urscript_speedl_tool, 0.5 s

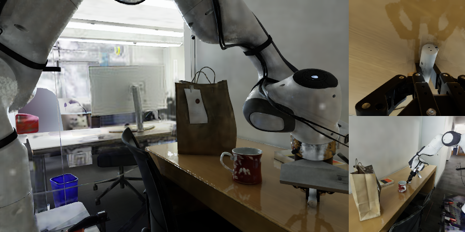R 351 282 566, 28 86 42, -84 2 54, 19. Camera 297, 0 12 99, 100 3 0

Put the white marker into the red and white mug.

speedl(in_tool([0.000, -0.001, 0.000, 0.00, 0.00, 0.00]), a=5)
rq_move(255)
